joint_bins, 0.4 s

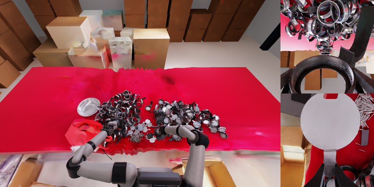R joints -111 18 -122 -99 55 19 -33, 338 -67 188, -4 2 -100, 96 28 -3, 12. L joints -69 82 -80 -115 -86 -12 -21, 464 302 277, 74 -1 -67, 2 100 0, 72. Camera -41 77 1265, 64 3 -77, 4 -100 0

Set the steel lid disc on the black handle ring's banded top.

119 160 125 142 60 58 89 22 128 128 128 128 128 128 128 87
